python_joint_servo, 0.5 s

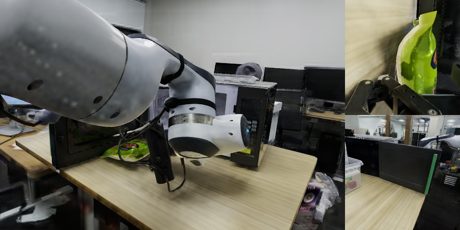R joints 100 -78 -116 -87 -3 101 -22, 571 -138 52, 2 93 -37, 1 37 93, 80. Camera 105 -600 311, 79 57 -23, 60 -80 5
arm.servo_j([1.749, -1.363, -2.025, -1.517, -0.057, 1.764, -0.392])
arm.gripper.move(0.080)

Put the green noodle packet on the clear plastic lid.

arm.servo_j([1.743, -1.300, -2.045, -1.580, -0.090, 1.850, -0.378])
